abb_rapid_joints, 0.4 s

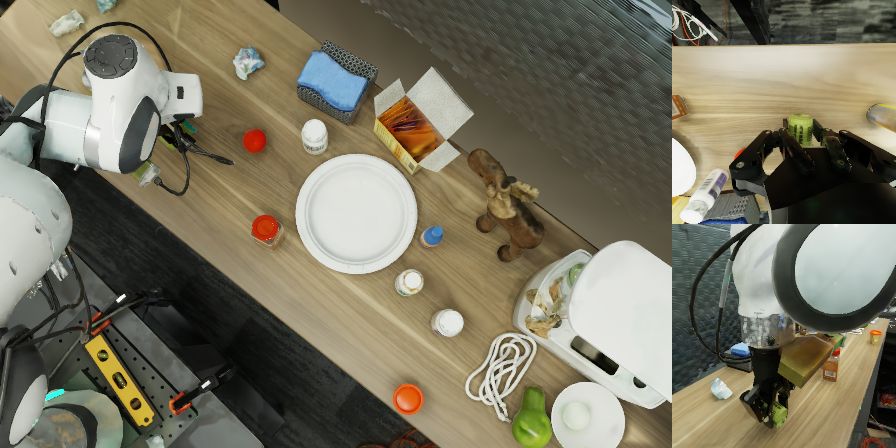R joints 13 15 16 -125 -6 137 26, 483 262 50, -3 -1 -100, -11 99 -1, 40. Camera 451 -186 1212, 11 11 -99, 72 -69 0
MoveAbsJ [12.6,14.6,16.0,-125.5,-6.5,137.4,26.5], vmax, fine, tool0;
g_MoveTo 40.4;

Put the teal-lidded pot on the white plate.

MoveAbsJ [12.6,13.8,16.0,-130.4,-6.3,142.0,27.2], vmax, fine, tool0;
g_MoveTo 0.4;
